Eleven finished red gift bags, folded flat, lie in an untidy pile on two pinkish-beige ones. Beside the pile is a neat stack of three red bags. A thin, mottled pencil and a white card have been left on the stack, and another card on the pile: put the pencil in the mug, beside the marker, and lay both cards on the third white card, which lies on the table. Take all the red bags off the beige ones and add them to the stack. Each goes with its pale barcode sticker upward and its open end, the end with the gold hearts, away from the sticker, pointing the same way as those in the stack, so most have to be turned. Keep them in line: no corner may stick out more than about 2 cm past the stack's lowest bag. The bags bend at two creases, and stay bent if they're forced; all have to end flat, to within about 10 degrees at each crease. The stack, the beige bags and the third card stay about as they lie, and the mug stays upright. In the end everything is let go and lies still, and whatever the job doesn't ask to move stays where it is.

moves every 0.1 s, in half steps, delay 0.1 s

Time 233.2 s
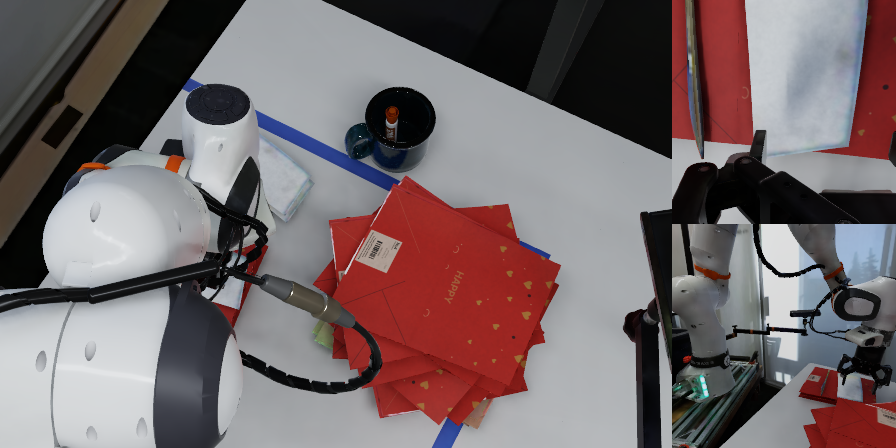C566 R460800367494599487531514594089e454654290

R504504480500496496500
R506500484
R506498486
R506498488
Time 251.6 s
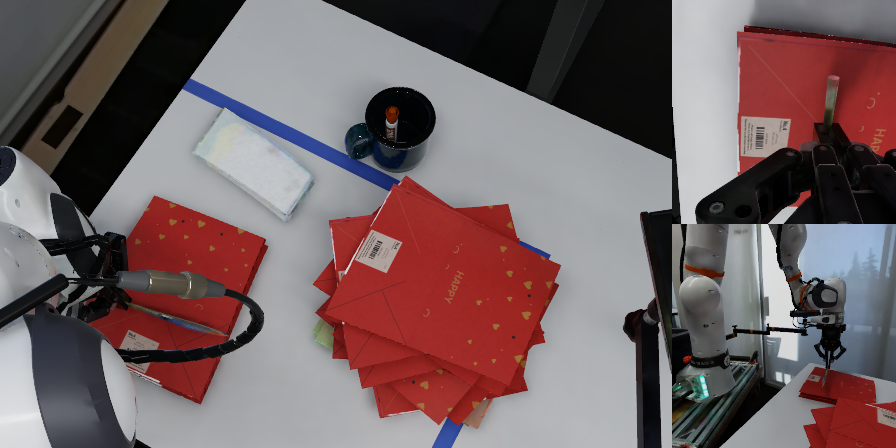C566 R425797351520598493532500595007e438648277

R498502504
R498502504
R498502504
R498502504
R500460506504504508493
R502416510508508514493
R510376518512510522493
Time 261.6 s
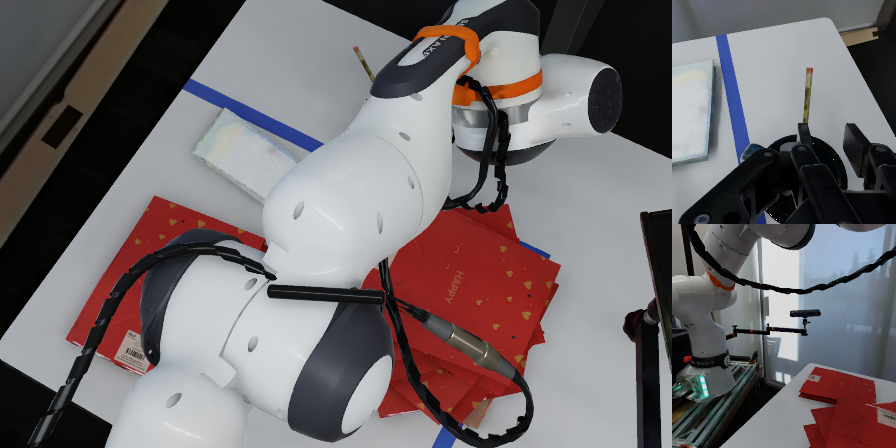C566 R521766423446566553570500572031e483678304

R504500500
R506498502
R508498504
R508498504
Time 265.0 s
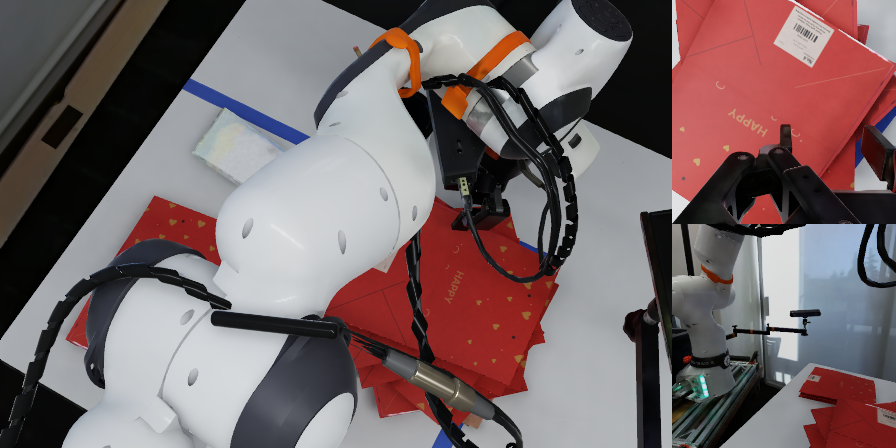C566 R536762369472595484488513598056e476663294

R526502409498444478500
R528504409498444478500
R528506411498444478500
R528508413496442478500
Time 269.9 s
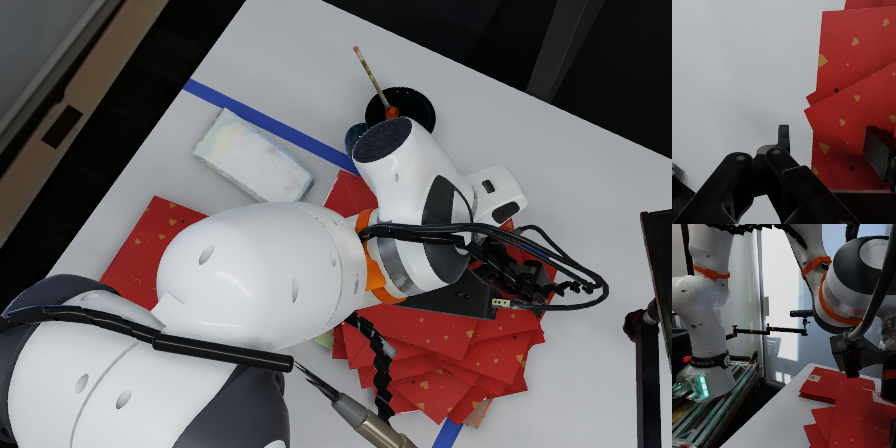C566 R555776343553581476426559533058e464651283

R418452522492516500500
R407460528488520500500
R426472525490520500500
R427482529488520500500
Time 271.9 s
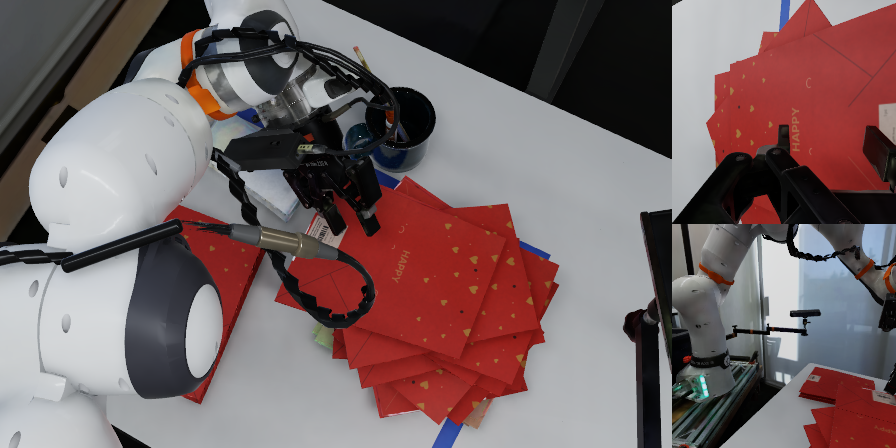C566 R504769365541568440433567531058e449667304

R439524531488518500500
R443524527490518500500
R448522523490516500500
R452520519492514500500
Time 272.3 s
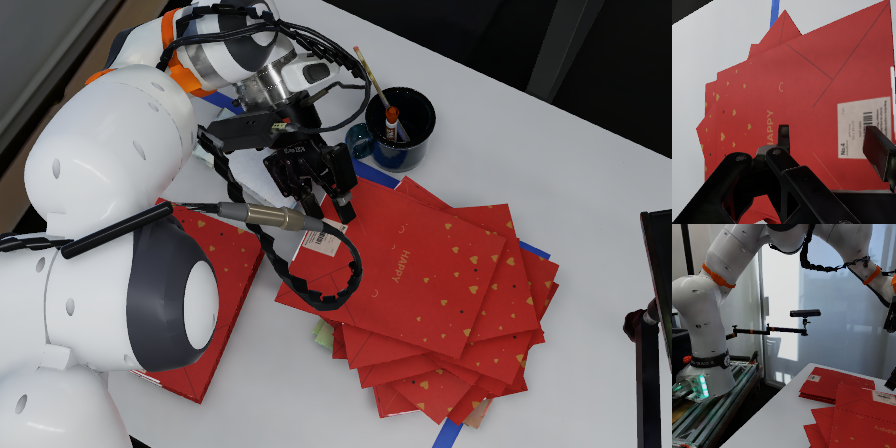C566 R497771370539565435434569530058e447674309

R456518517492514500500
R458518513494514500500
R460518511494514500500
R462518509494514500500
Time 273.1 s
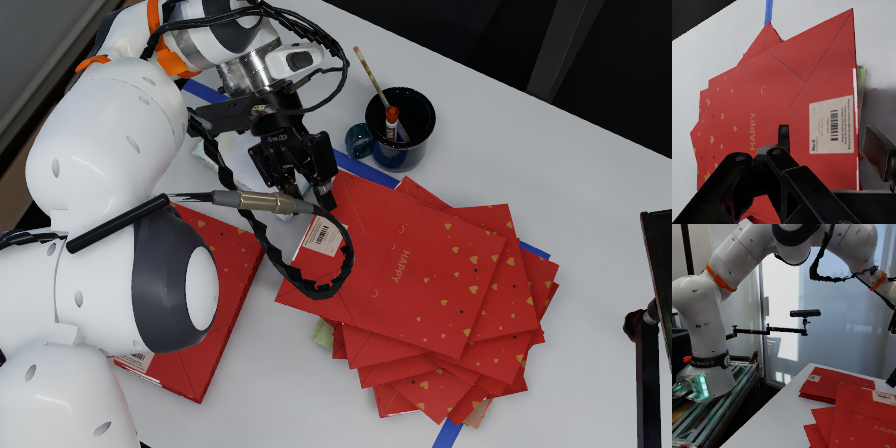C566 R491772373537562431435571529058e446682314

R476514498498510502500
R478514496498510502500
R478512496498510502500
R482512496498508502500
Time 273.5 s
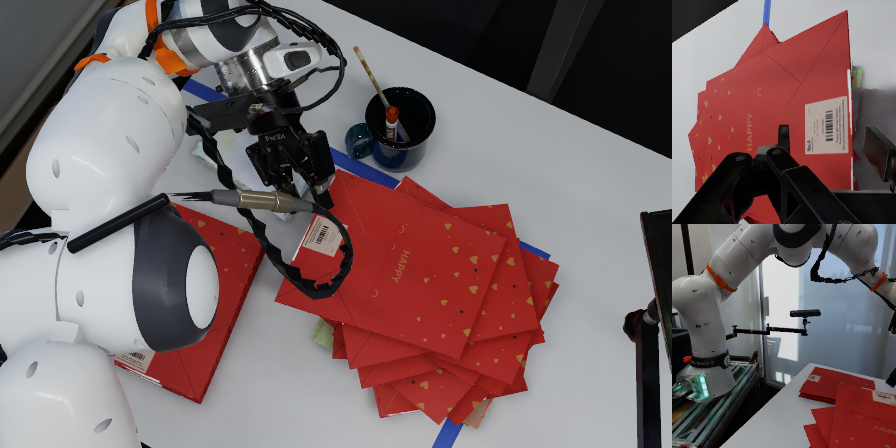C566 R490773374536562430436571529058e446683315

R490510498498506500500
R496506500
hold
hold
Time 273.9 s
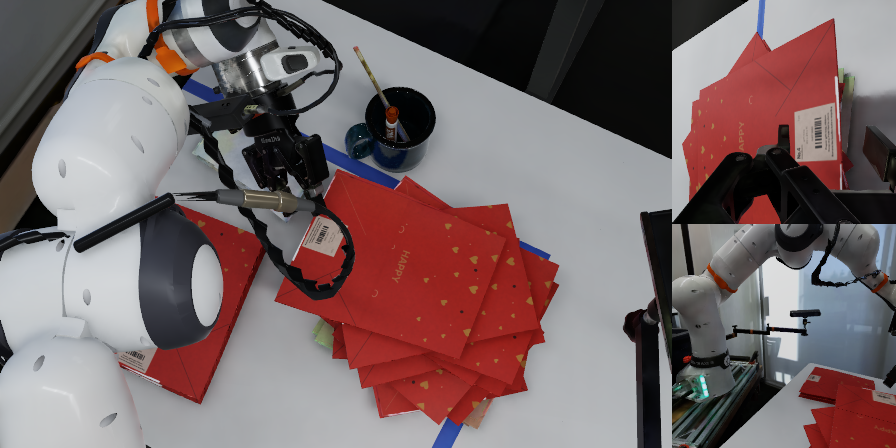C566 R488775373534561428436571530058e447685316

hold
hold
hold
hold
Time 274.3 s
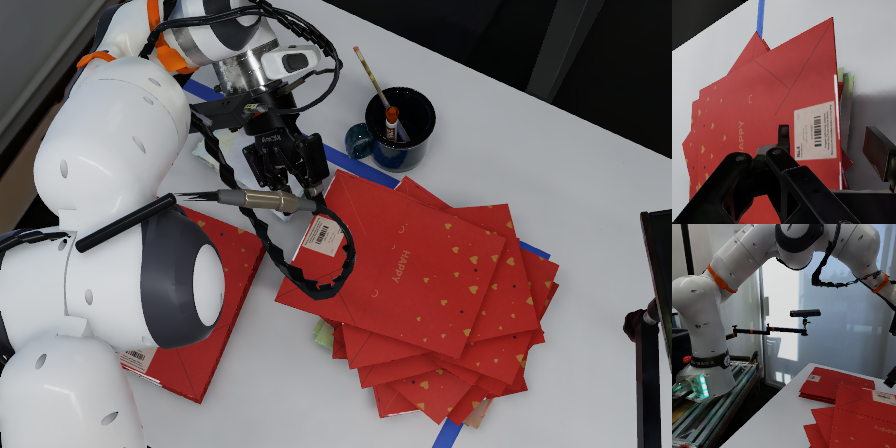C566 R488774374534561428436571531058e446686316

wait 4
R490502486500494500500
R482504476500486500500
R484504476502486500500
R492500482502488500500
R522514480504490498500
R550534477504492498500
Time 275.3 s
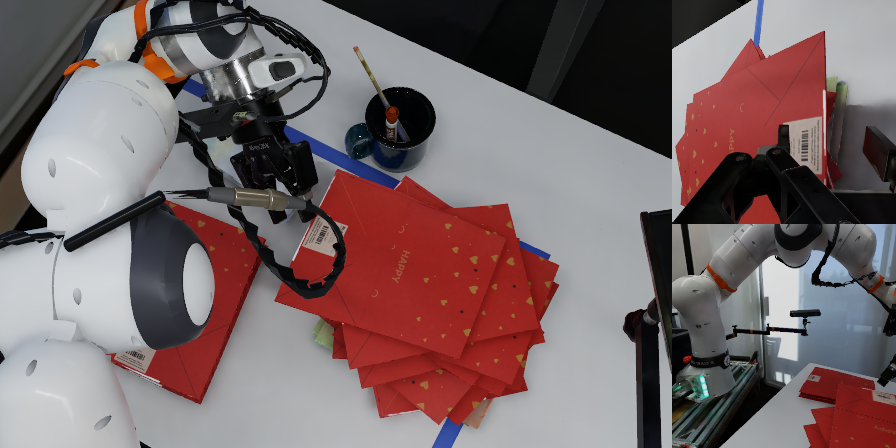C566 R485776371535561429435570528058e445684315

R563550473504494498500
R569554471502494498500
R556538479502494498500
R540524489502494498500
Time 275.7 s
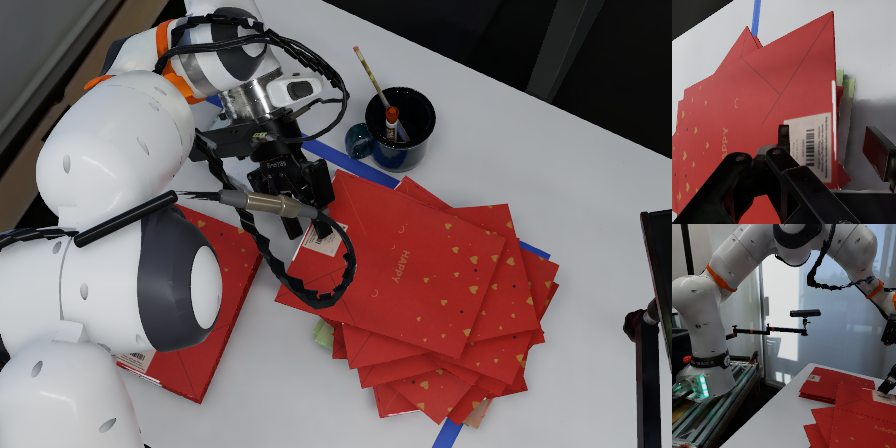C566 R491783368535561429435570528058e447683315

R526510497504492498500
R518504504504490498500
R516502504502490496460
R516500502502492496460
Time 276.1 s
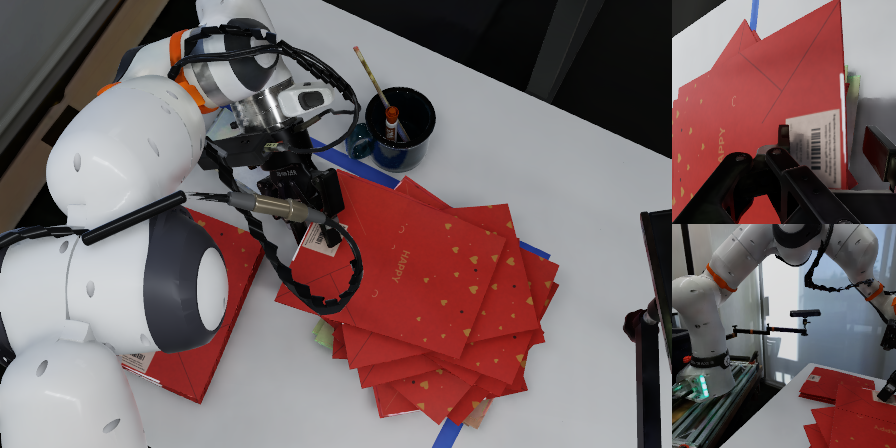C566 R493785367534561429435570529057e448683315

R516498502502492496460
R516500502502492498460
R512502500502494498463
R512508498502496500465
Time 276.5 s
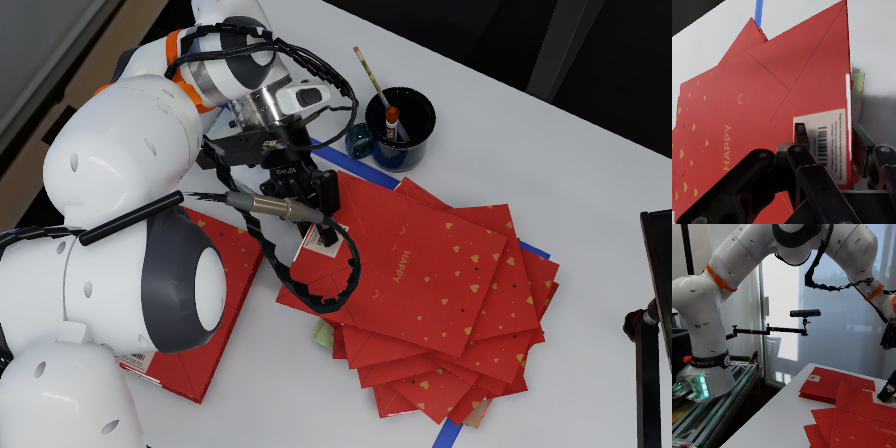C566 R493784367536561429435571528035e447683315

R514512498502496500467
R512512498502496500467
R510512498502498502467
R508512500
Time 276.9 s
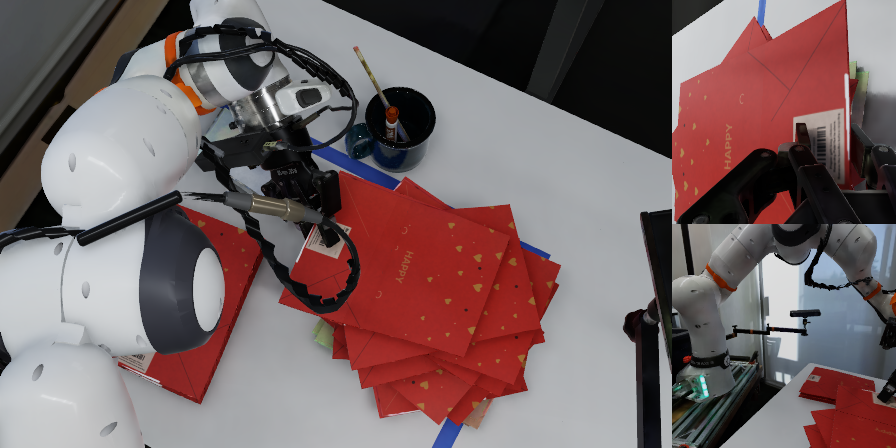C566 R494783367538561430435571527034e447682314

R506512500
R506512500
R506512500
R500480506
R494450510
R500412508
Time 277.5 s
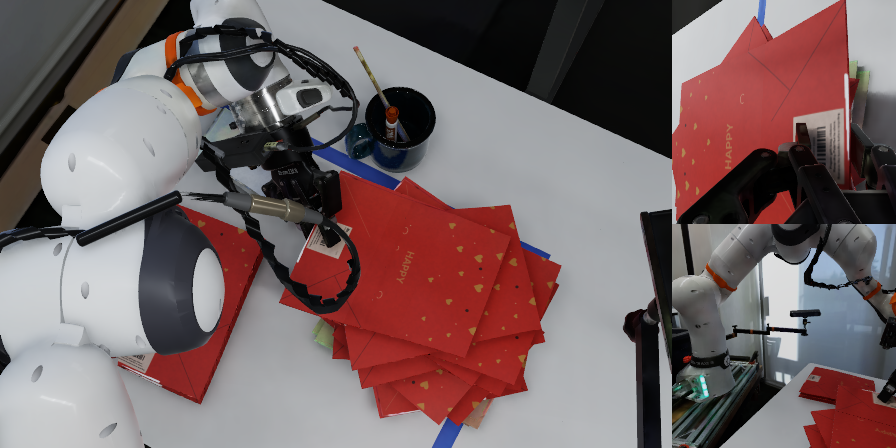C566 R494782367538561430435571528031e447680313

R504382502500498502470
R516362494498498502474
R524354486496498502479
R534354477496500504485
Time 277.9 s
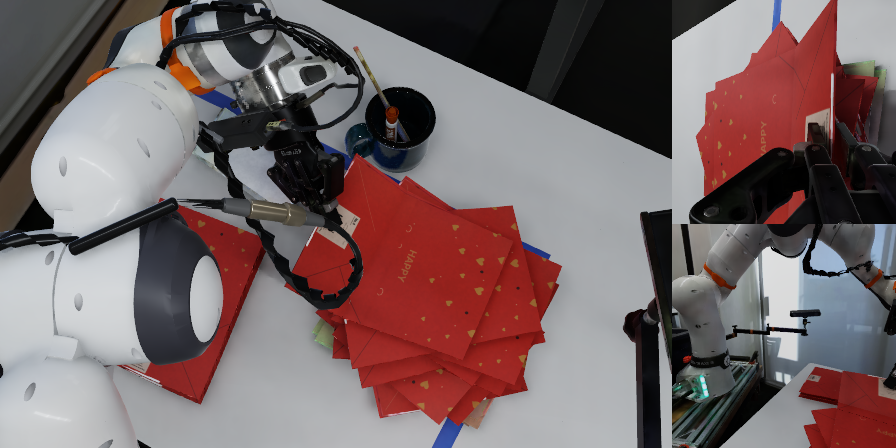C566 R497770368538562432436571529013e448675310

R539358471494500504490
R551366465494500504491
R559374461494500504491
R541368467494500504491
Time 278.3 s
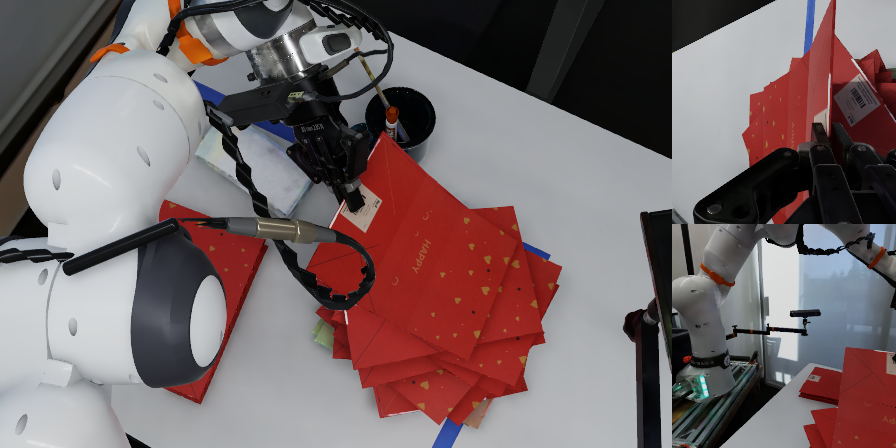C566 R505751366539562432436571529010e450668305

R519360474494500504491
R498392484
R488424494
R486456496
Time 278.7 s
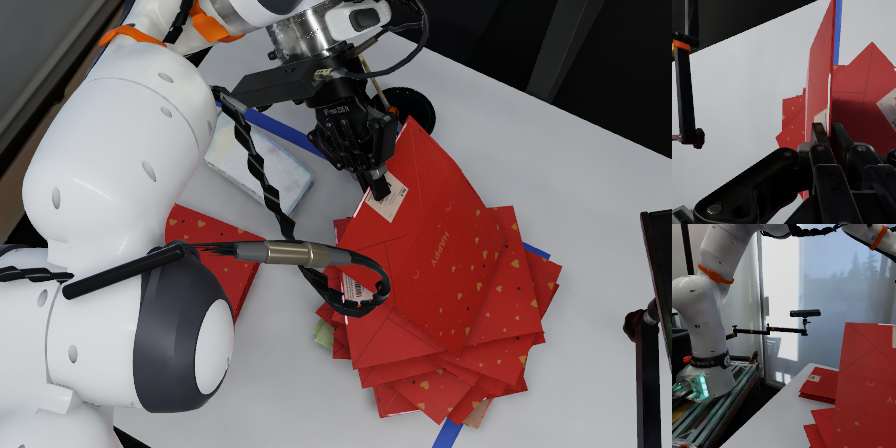C566 R510735363538563432435570529010e452663300

R488472498494500500491
R488476498494500500491
R488476498494500500491
R490478500
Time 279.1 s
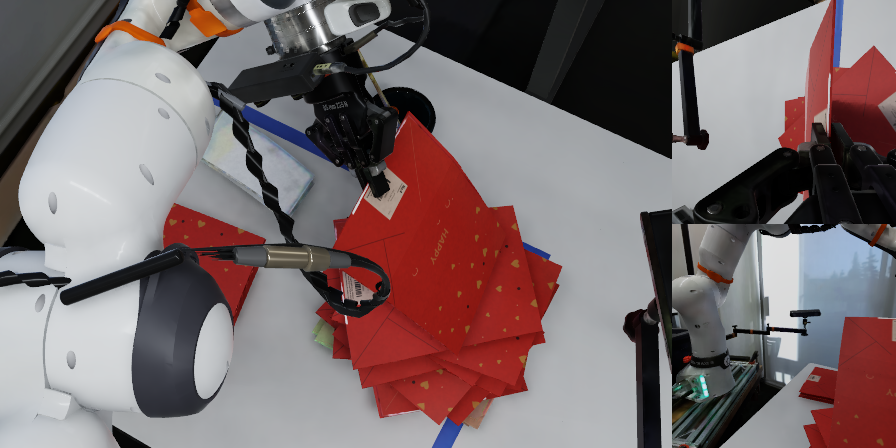C566 R509734362538563432435570528010e452662299

R494484502
R498492504
hold
R502502502
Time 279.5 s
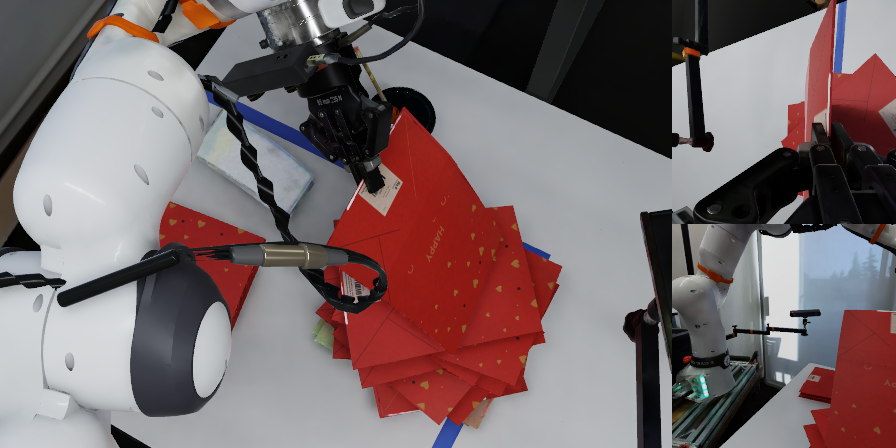C566 R508731362538562431434570527010e452662300

R504506502
R504506502
R504504500
hold
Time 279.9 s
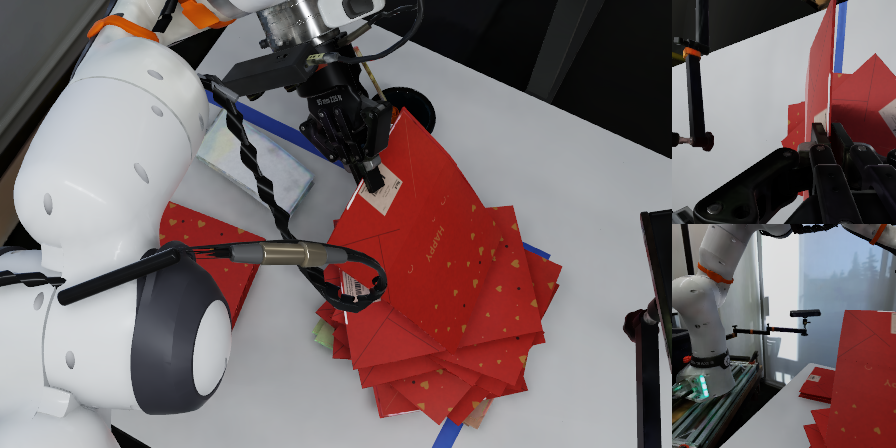C566 R508732362538561431435571527010e451663300

hold
hold
hold
hold
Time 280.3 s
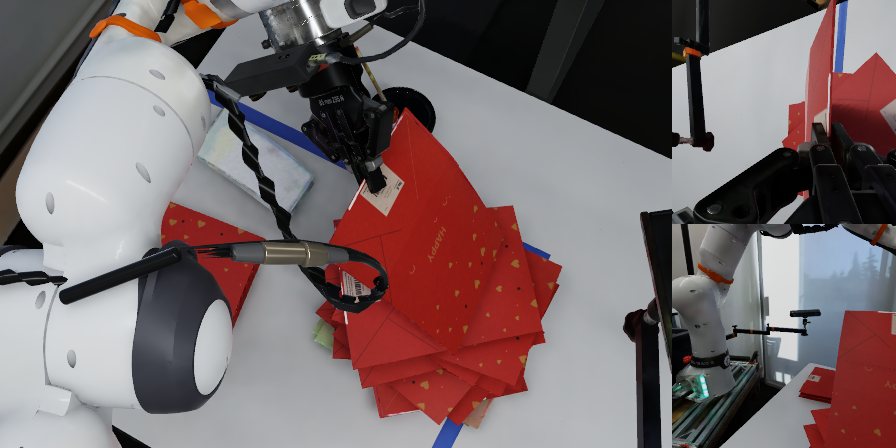C566 R509732362538561430435571527010e451663300

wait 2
R482472496500484500491
R466446495500468500491
R440436487502456500491
R415440476504452502491
R427460469506460504491
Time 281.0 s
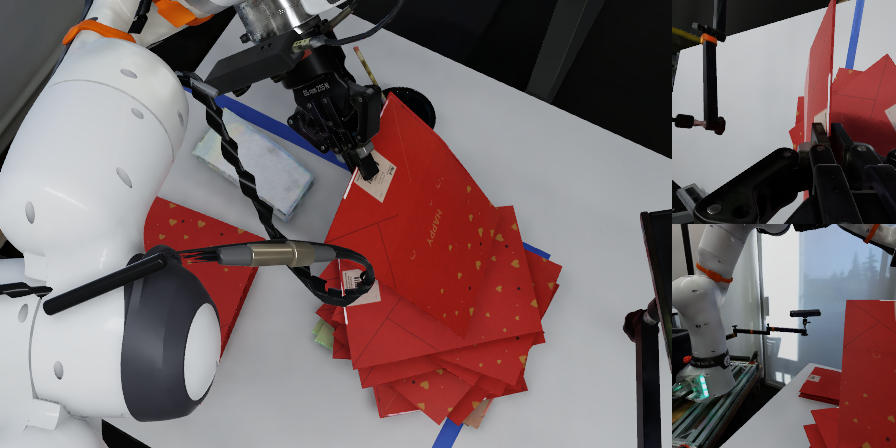C566 R505725364547559435433572517010e449660296

R427478463506458504491
R429490461504456504491
R443500465504462504491
R433504463504460502491
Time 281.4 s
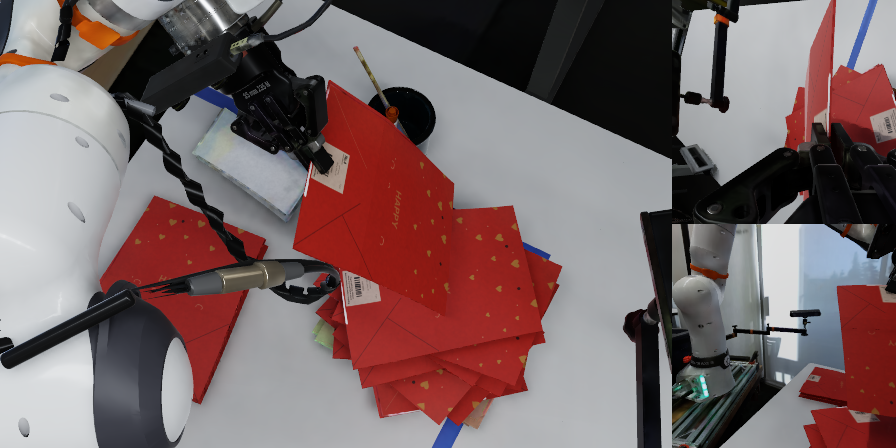C566 R493719362558560445430571504010e446651285

R425506463504456502491
R439506467504462502491
R431510465506460504491
R427512465506458504491
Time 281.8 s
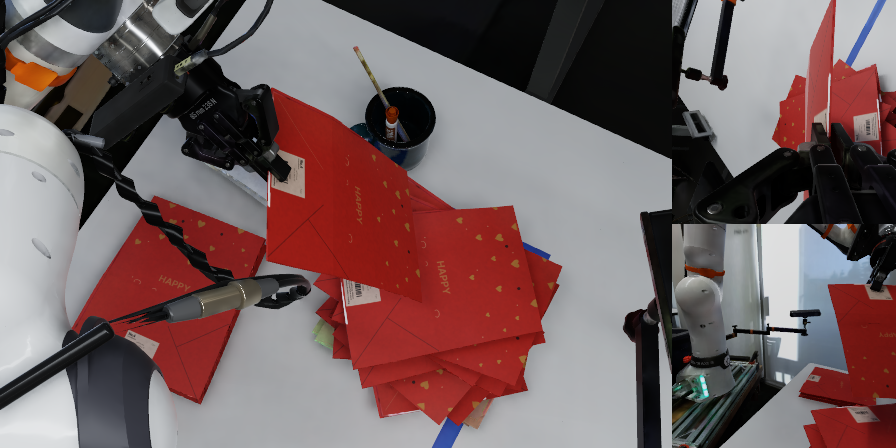C566 R482719359567560456431572491010e445646275

R441514469506464504491
R435518467506460504491
R429522467506456504491
R443522471504462504491
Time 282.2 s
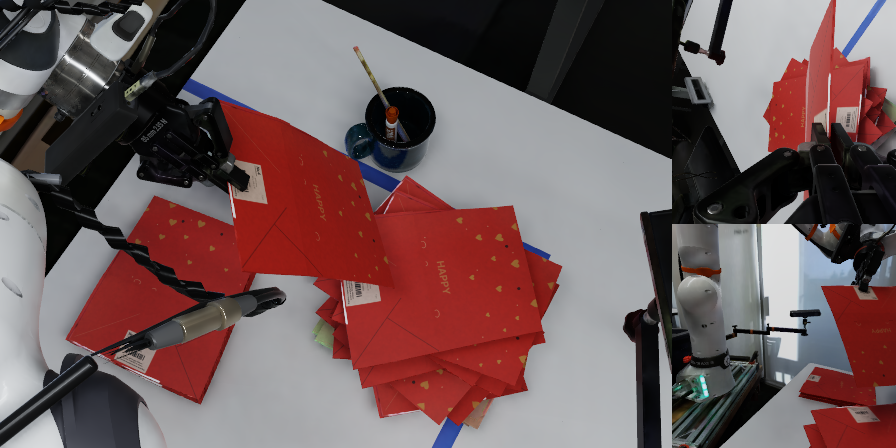C566 R471720357573560469433571480010e445643267

R435526469504460504491
R433532469504456504491
R445528475504462504491
R441536471504460504491
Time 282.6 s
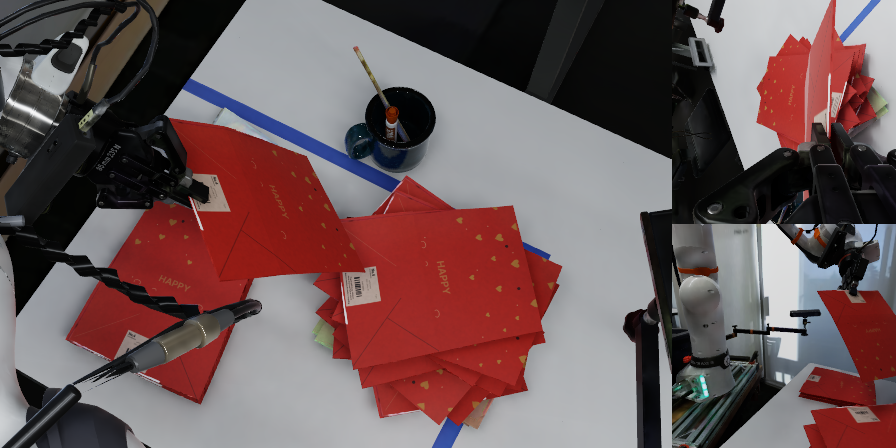C566 R461723354578561483438571468010e445641260

R437540471504458506491
R447536475504464506491
R445544473504460506491
R443552475504456506491
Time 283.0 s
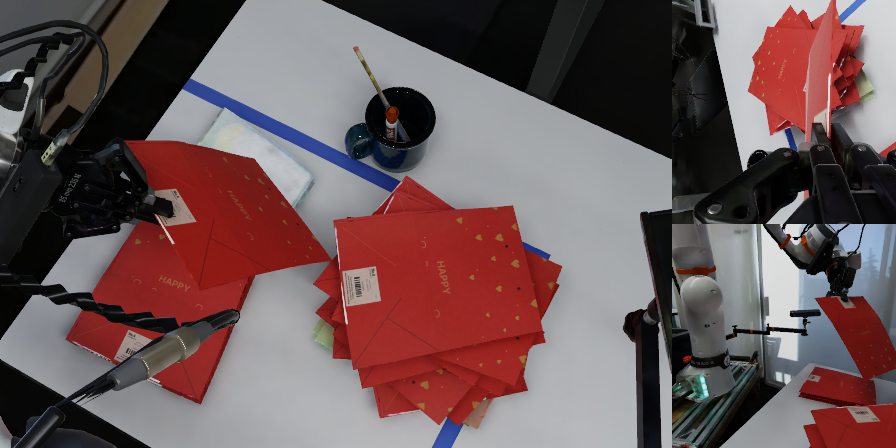C566 R451728352579561498444571457010e446640255

R456546477502462504491
R455556475502460504491
R453564475502458506491
R464556479502464506491
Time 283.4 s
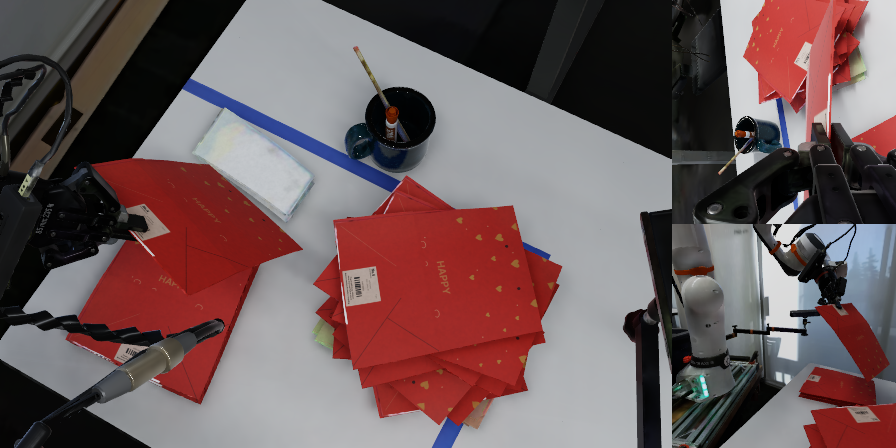C566 R443735351578561513453571448010e447640251

R468566477502462506491
R470572479502458506491
R478562480504466506491
R484564478504468506491
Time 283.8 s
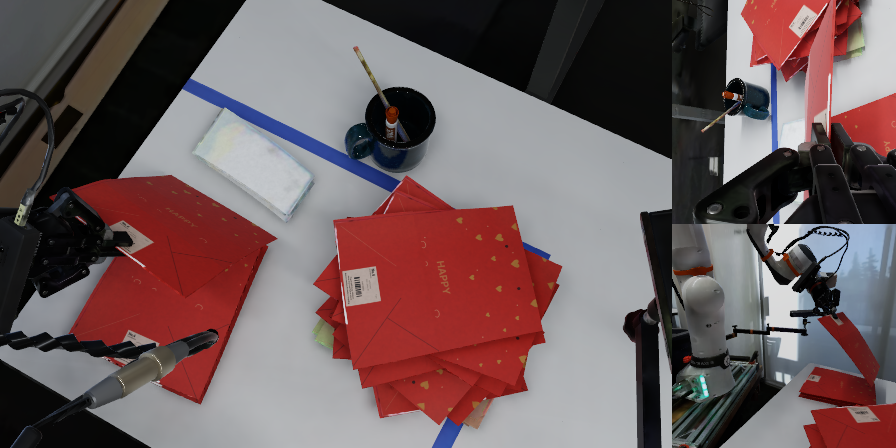C566 R437744350574561527464570439010e447640249

R486562482504468508491
R490558484504472508491
R494552482504476508491
R498562478504486508491
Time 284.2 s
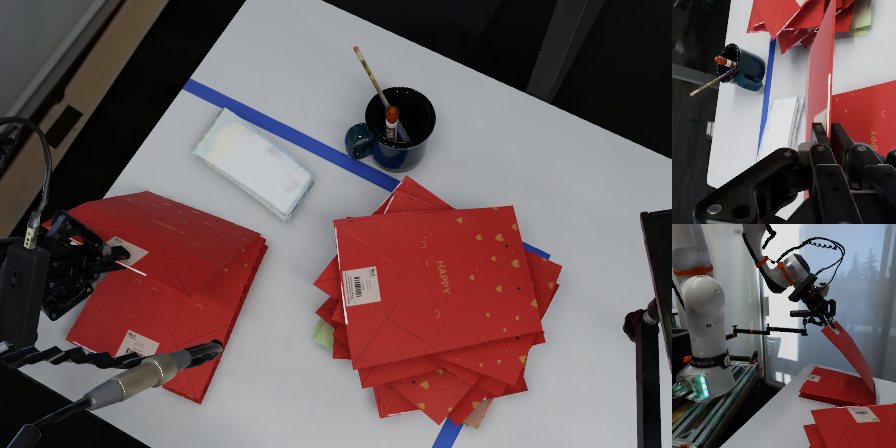C566 R435753350569561538475570433010e447640249

R498578478506494510491
R500578478504498510491
R493584464504500508491
R485586452502502506491
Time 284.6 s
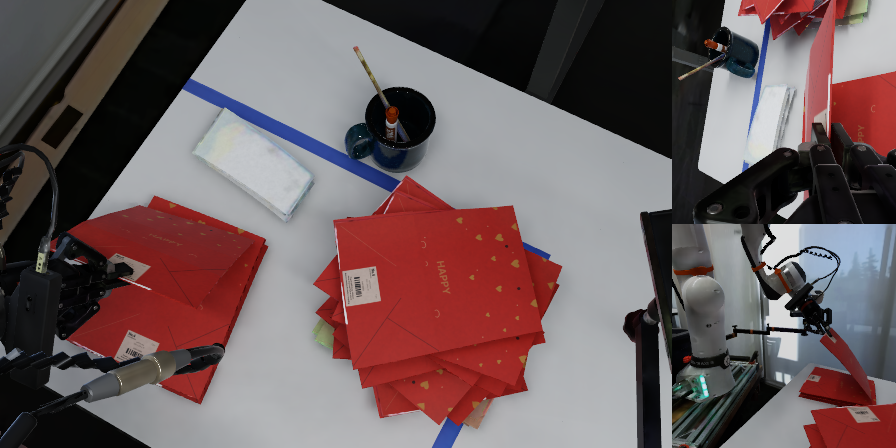C566 R435762348566562543478570432010e446640251

R483572452502502506491
R481574448502502506491
R479580446504502506491
R483570452504502506491
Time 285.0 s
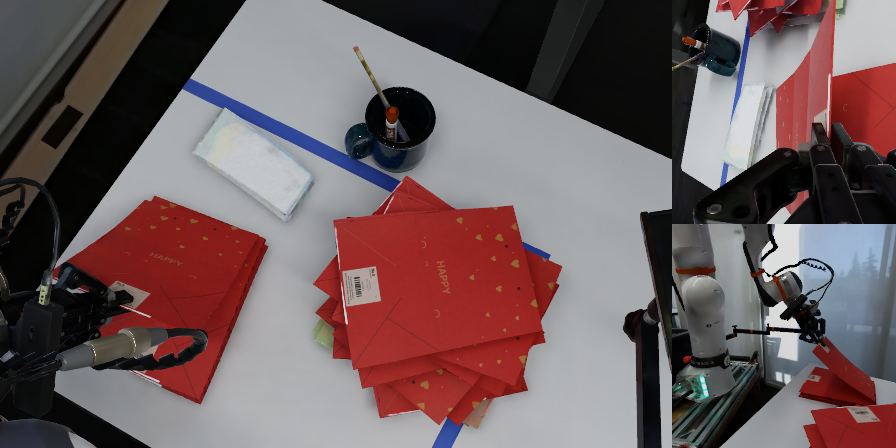C566 R433772342567562542478570432010e442641255

R483578450504502504516
R483586452502502504516
R487570462502502506516
R491580472502502506513
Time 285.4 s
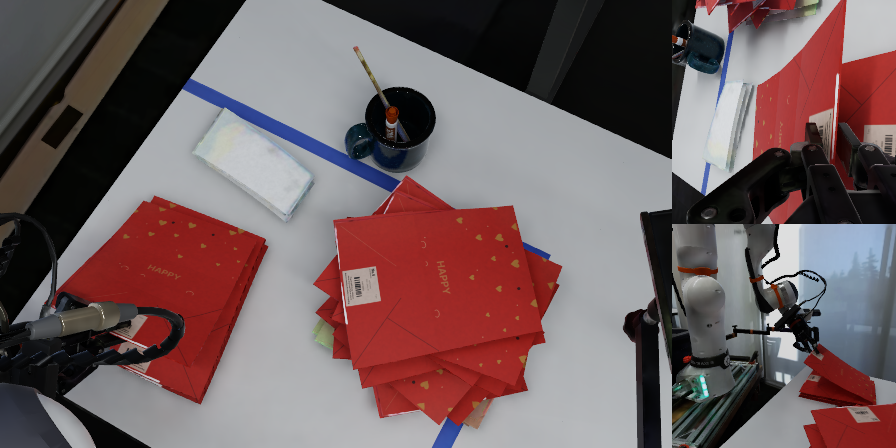C566 R431781336567561543479570432023e437643261

R496588484502502506506
R496576490502502506500
R498574500502504504505
R502568510502504504505
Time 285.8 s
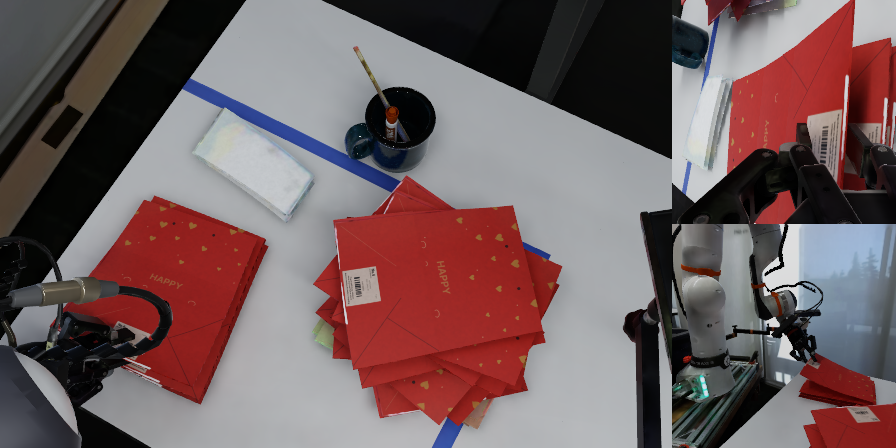C566 R430791334566561544481571432033e431646269

R504550514502506506510
R506534512502506506506
R502520500502506508516
R498510490502504508512
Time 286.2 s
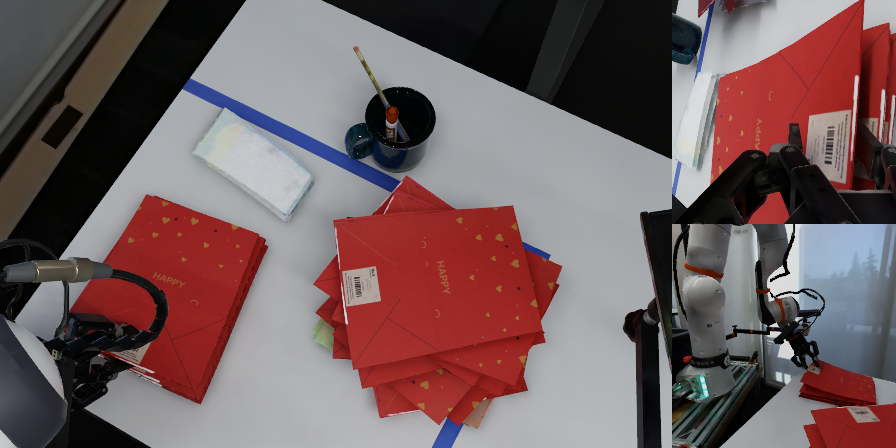C566 R431797336567560544482571432045e428650275

R493504472502504508514
R489498460502504508505
R485478446502504508505
R485458436502506508500
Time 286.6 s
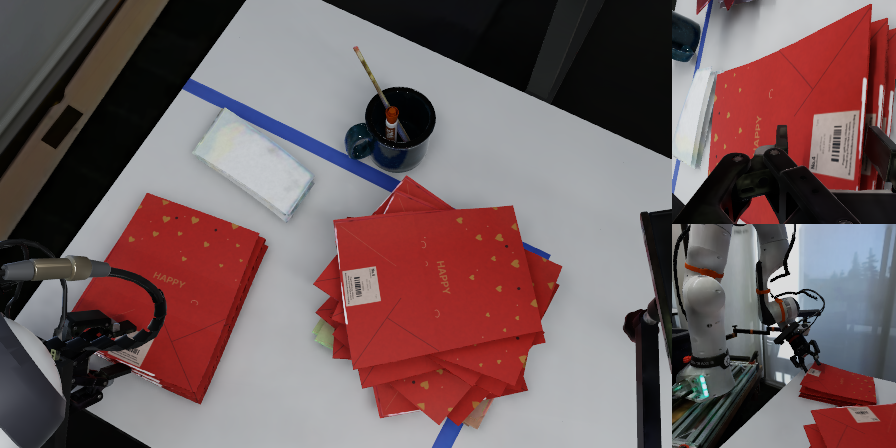C566 R429797336567560544482570432061e428650274

R491414438502506506500
R497376446502506504500
R505392460
R511422468
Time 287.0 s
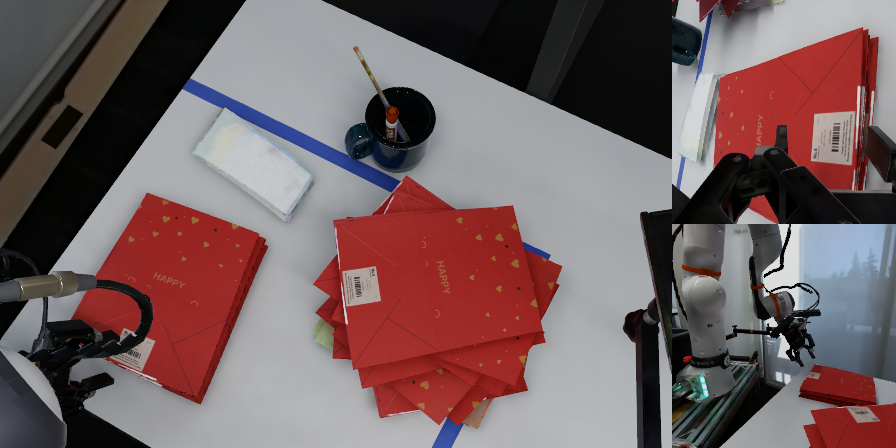C566 R426789331566561543480570432061e430646267

R517458470
R519482470
R515492472
R510492478
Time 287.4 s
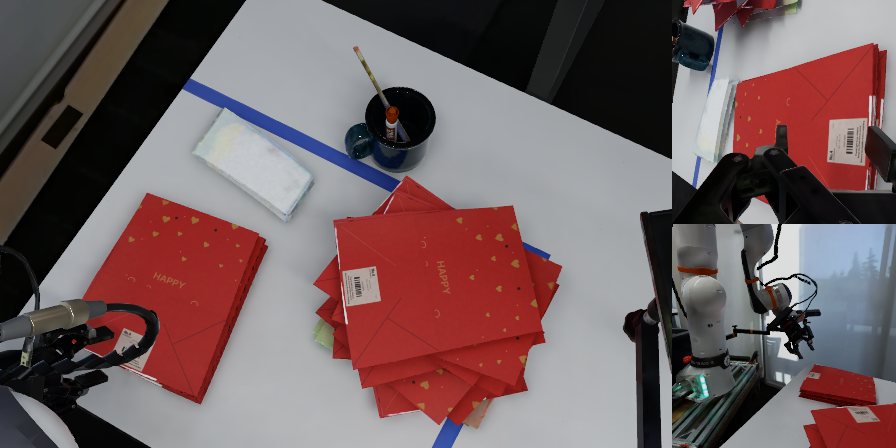C566 R427782329566561543479571432061e436643259

R504492488
R502492496
R500496500
hold
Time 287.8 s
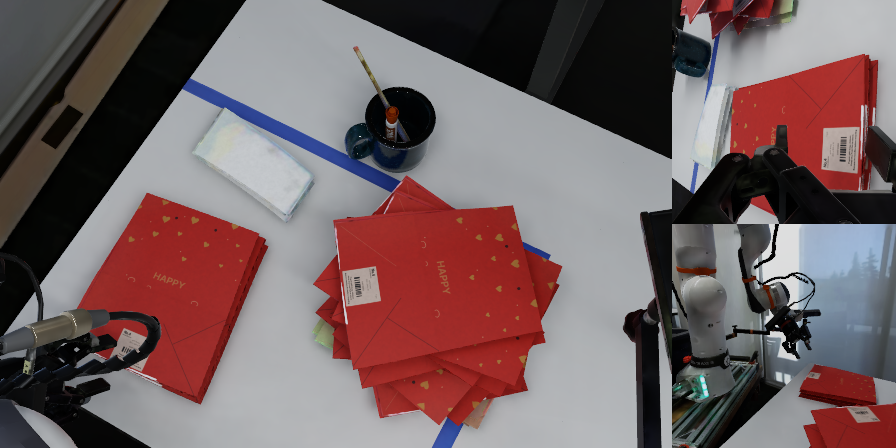C566 R427781327566562543478570433061e437642257

hold
hold
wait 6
R522470508502506504500
R546436513502512508500
